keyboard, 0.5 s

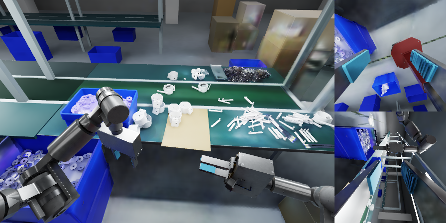R 118 445 264, -94 4 34, -4 -100 -1, 36. L -157 549 344, 1 100 0, 91 -1 -42, 74. Base. Head 0 41. Camera 848, 0 66 75, 100 -1 0

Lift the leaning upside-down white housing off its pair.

B 24 2 -0.2
